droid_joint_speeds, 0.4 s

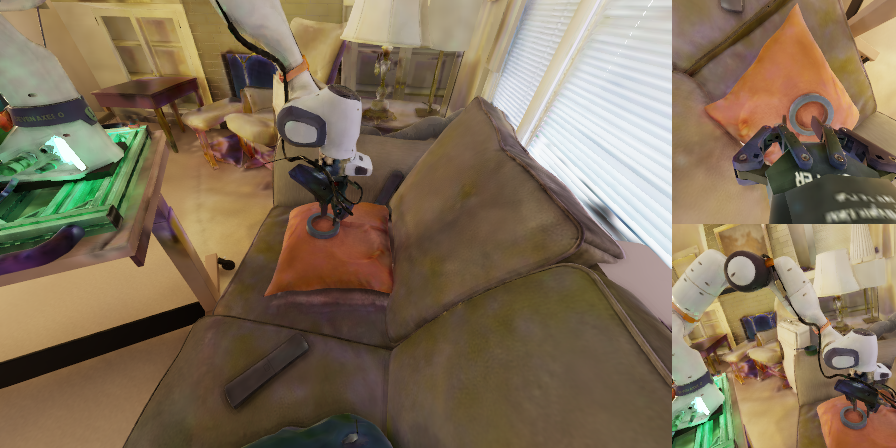R joints -20 59 -3 -100 9 153 -53, 544 -231 208, -8 5 -100, -37 93 8, 49. Camera 355 -744 685, 28 68 -68, 93 -37 1

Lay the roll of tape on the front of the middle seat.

[0.03, 0.00, 0.00, 0.03, -0.01, -0.04, 0.02, 0.44]
